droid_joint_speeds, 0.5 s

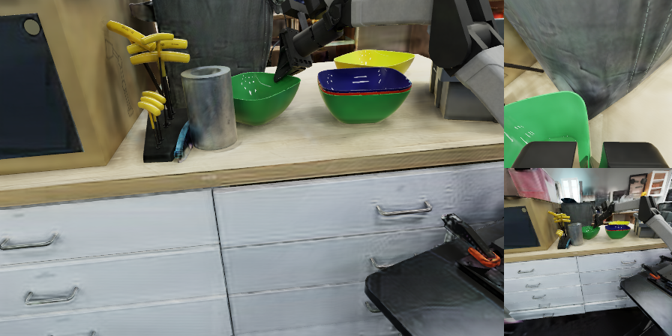R joints 9 141 136 -27 -21 7, 626 170 79, 72 49 -49, 39 -87 -30, 1. Camera -184 577 316, 82 -32 -48, -40 -91 -7

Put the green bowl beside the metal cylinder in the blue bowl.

[-0.05, -0.22, 0.04, -0.28, 0.18, 0.20, 1.00]
